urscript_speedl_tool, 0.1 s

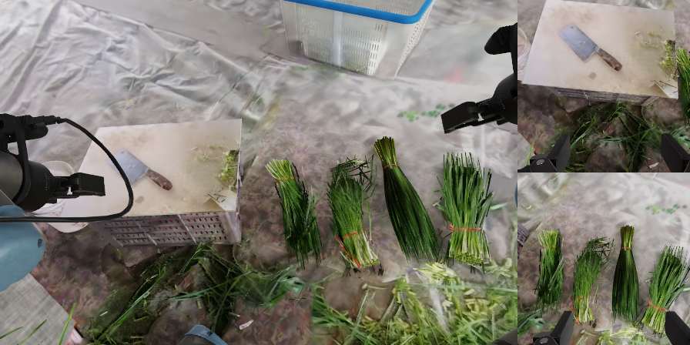R 329 442 406, -4 88 48, 99 -1 10, 88. L -382 452 316, -3 89 46, 100 -2 10, 88. Camera 1046, -9 80 60, 99 11 0

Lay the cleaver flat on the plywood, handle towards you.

speedl(in_tool([0.000, 0.000, 0.000, 0.00, 0.00, 0.00]), a=5) # right
rq_move(0) # right
speedl(in_tool([0.052, -0.011, 0.134, 0.14, -0.19, -0.27]), a=5) # left
rq_move(82) # left
